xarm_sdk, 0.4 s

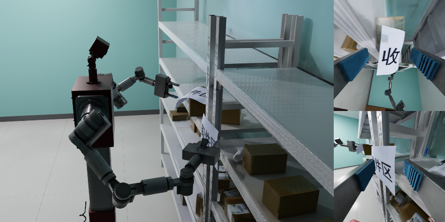R 505 -253 57, 51 86 0, 86 -51 -1, 52. L 462 522 70, 72 -69 -12, 9 -8 99, 74. Base. Head 0 34. Camera 131 -1743 768, 11 93 -34, 99 -12 0
right.set_servo_cartesian([505.0, -253.0, 57.0, -84.8, -89.6, -35.6])
right.set_gripper_position(592)
left.set_servo_cartesian([462.0, 522.3, 70.0, 96.8, 0.1, 46.1])
left.set_gripper_position(850)
base.move(0.0, 0.0, 0.0)
head.move(0.0, 34.4)

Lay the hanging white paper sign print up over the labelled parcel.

right.set_servo_cartesian([537.9, -204.9, 55.5, -83.2, -89.2, -33.5])
right.set_gripper_position(578)
left.set_servo_cartesian([462.0, 522.3, 69.9, 96.8, 0.2, 46.1])
head.move(0.0, 34.3)
